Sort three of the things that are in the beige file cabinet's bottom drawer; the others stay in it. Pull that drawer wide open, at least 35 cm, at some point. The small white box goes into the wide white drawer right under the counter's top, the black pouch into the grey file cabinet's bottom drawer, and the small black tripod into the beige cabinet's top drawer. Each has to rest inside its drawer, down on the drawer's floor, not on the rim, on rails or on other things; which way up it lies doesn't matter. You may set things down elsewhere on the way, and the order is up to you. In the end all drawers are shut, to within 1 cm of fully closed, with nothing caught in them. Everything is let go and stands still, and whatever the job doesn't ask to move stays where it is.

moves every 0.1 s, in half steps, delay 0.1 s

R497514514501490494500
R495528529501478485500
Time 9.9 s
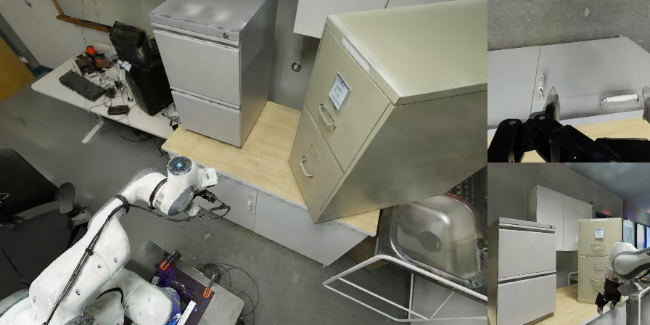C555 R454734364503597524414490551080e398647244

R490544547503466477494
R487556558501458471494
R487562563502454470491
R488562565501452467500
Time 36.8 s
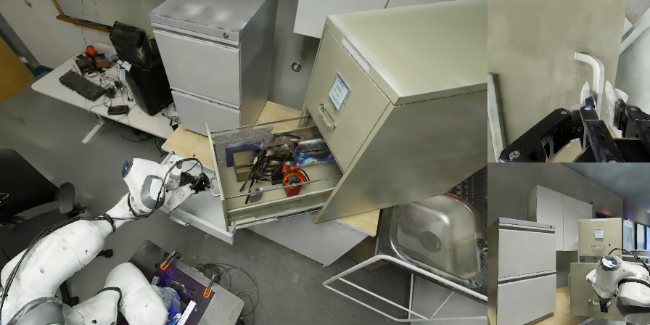C555 R465727369566572522430569481014e380651249

R494494471497504496490
R496494471496504496490
R498494472496504496490
R498494472496504496490
R498494472496504496490
R498494472496504496490
R498494472496504496490
R498494472496504496490
R498494472496504496490
R498494472496504496490
R498494472496504496519
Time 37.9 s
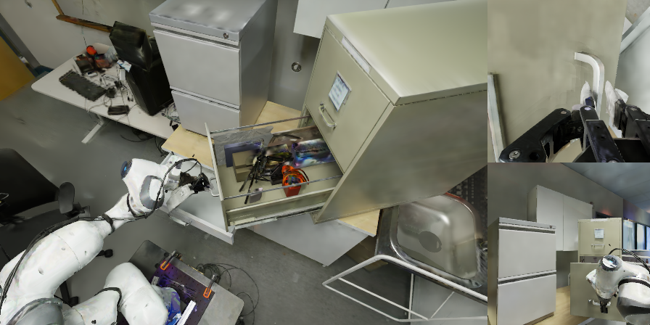C555 R465727369566572522430569481014e379652248

R498494472496504496520
R498494472496504496519
R496496476497504496512
R500504482
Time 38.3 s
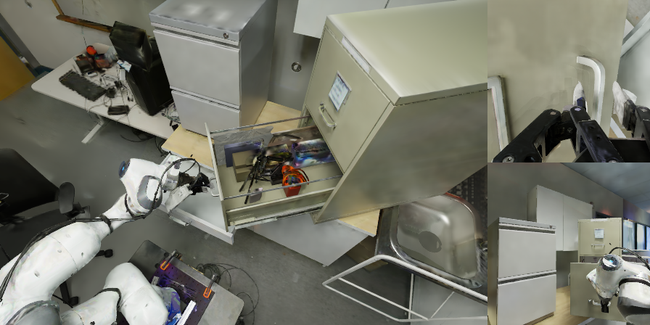C555 R464725367567571520431570482031e378653247

R501510489
R504510496
R504508500
R504504504
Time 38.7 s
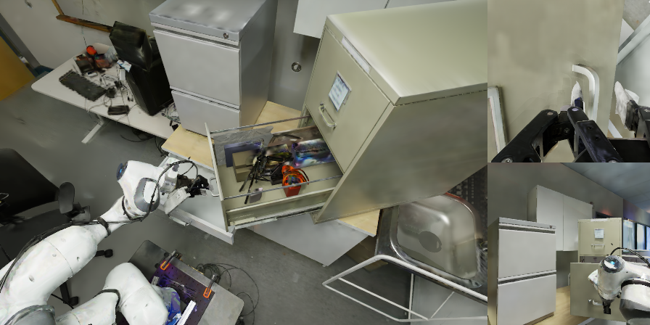C555 R464726365568571519432571482033e376654245

R504500506
R504500506
R505500507
R481474502
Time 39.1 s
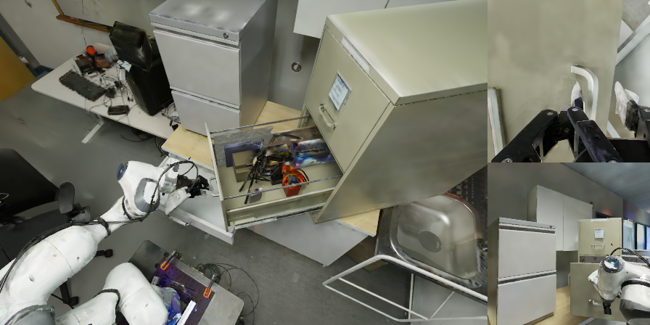C555 R464726365568571519432571482033e376654245

R455448496
R446412496506514505500
R444384497513526511500
R453368499518538513500
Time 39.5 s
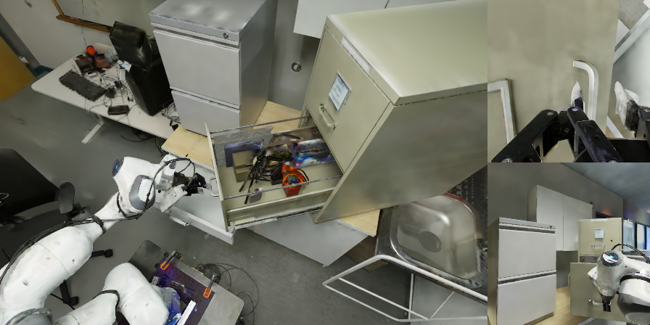C555 R460720365567572518429569484033e375655243

R465368503521544517500
R475372506522548518506
R487376509522552520506
R494380513522554520508
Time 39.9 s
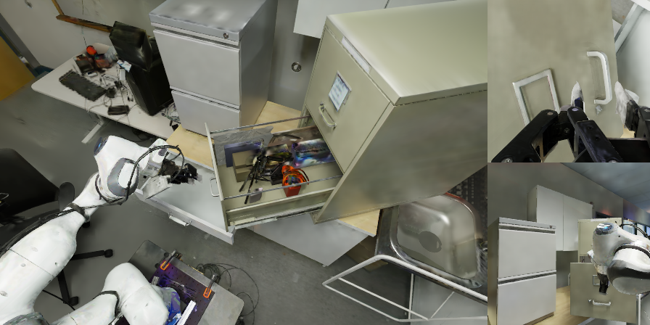C555 R455701364564576513423564505035e374656243

R497382516521554521500
R504384520522554524500
R508384520522554524500
R522388522522554524500
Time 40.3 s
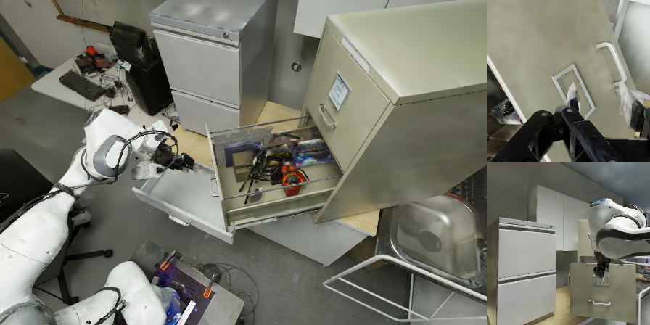C555 R454683364559581507422555530041e375653251

R536392527522554524500
R555406529523554527506
R571416533523554527506
R583432536522552528507
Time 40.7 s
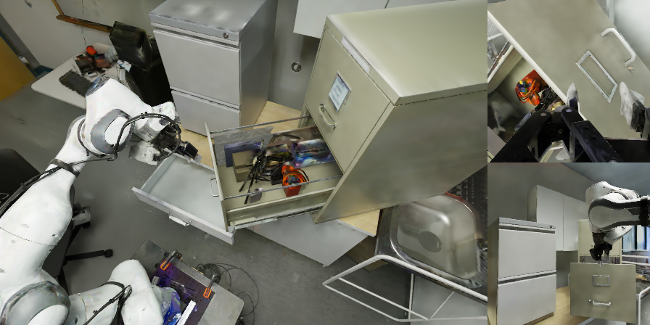C555 R459669366551586503426542553045e382648261

R587444536520550528500
R568460534515540523500
R571472533516540521500
R574478532516542521500
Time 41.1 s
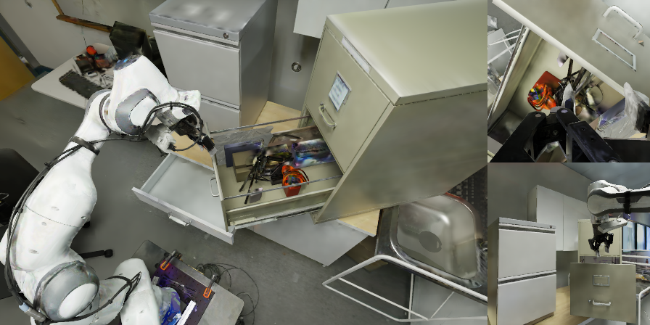C555 R471661369542591501435529570050e395645272

R563482526514538518500
R573486525513538520500
R582488527513540520500
R575490524512538517500
